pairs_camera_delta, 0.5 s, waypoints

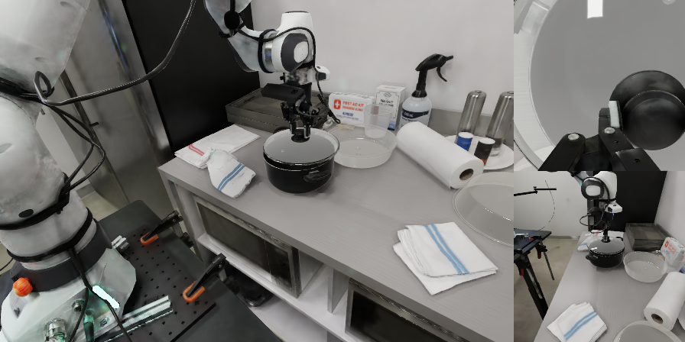R 139 -124 914, 11 83 55, -70 -33 63, 46. Camera 605, -13 -82 -56

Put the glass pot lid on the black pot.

position x=-6 y=-6 z=+14 rotation rx=+0.8 ry=+0.9 rz=-0.4 grip=-40
